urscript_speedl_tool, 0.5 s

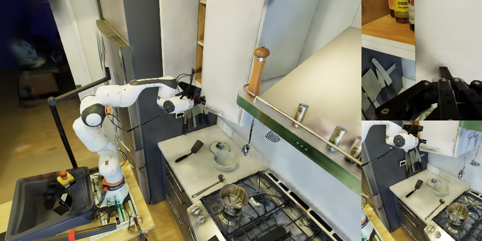R 146 694 1192, 61 28 74, 77 0 -64, 0. Camera 1290, 0 59 81, 100 0 0

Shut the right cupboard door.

speedl(in_tool([0.024, 0.005, 0.093, 0.02, 0.00, -0.02]), a=5)
rq_move(255)
